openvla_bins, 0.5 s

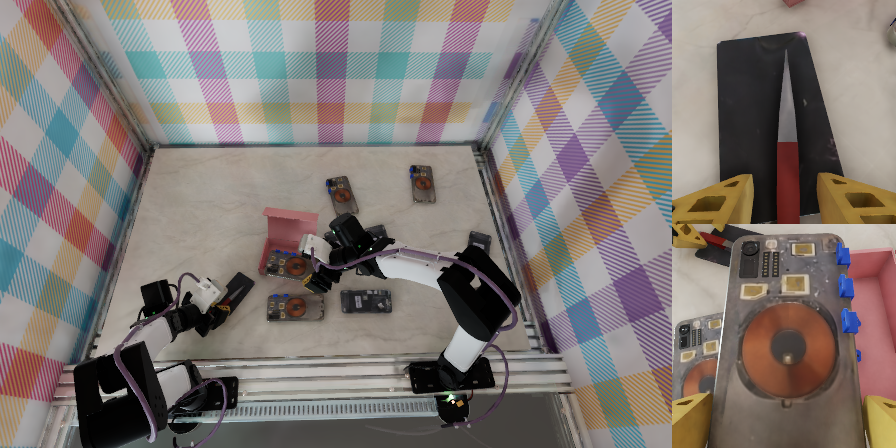R -67 115 951, -75 27 60, 16 -81 56, 72. L -304 214 970, 45 -7 89, 76 56 -34, 31. Camera 965, 2 -52 -86

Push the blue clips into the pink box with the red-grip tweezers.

128 129 130 127 130 129 152 129 126 124 131 130 128 0
